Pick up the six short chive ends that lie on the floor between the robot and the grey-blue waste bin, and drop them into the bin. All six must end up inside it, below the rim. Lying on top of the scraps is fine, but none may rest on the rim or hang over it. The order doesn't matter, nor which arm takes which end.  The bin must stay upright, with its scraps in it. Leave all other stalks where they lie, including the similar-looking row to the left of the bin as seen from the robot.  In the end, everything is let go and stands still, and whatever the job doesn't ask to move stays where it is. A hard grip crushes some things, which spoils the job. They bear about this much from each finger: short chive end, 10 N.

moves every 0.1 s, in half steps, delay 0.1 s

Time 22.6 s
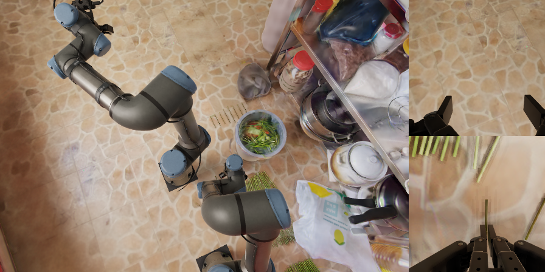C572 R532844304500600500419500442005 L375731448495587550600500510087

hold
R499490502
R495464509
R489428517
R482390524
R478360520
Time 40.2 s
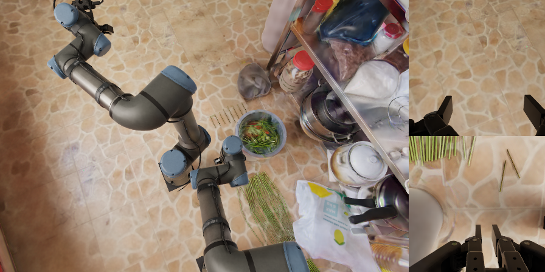C572 R524807311500600500408500461016 L375731448495587550600500510087

R472654443500512500500
R478640431500512500500
R483622427498510499500
R488600427498508499500
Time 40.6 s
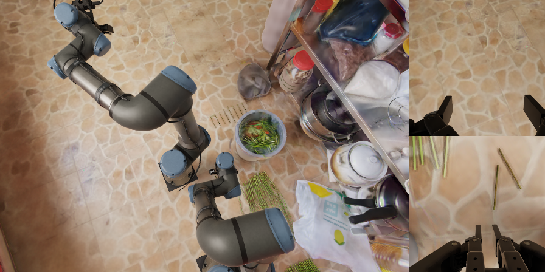C572 R519834300500600500405500468016 L375731448495587550600500510087

R492578436500508500500
R496554450500506500500
R498532470
R499514486
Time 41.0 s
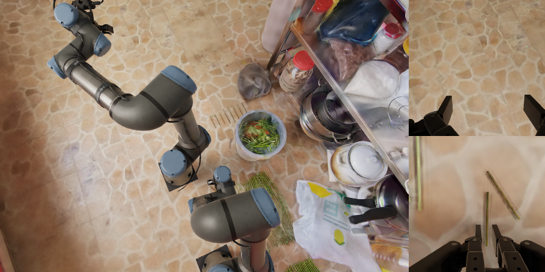C572 R518845290500600500404500472016 L375731448495587550600500510087

R500504496
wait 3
R499508502
R497516501
R498516504
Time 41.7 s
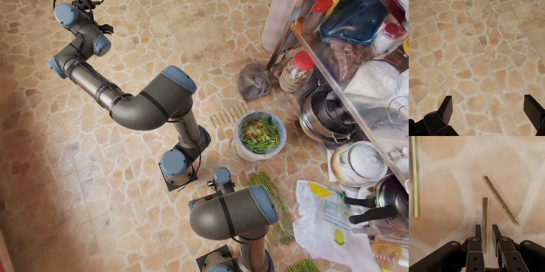C572 R518846290500600499404500472016 L375731448495587550600500510087

R499512502
R499512502
R500512500
R500510500
